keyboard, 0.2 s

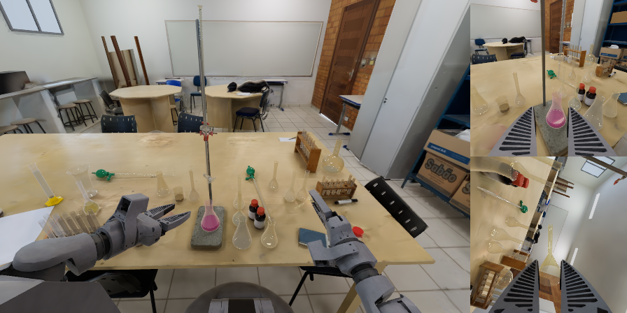R 273 446 496, -12 -6 99, -35 -93 -10, 41. L -184 468 456, 44 42 80, 88 0 -48, 61. Base. Camera 675, 0 49 87, 100 0 0

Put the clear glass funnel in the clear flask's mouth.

R> a53 r13 s4 i5 q5 l14 x4
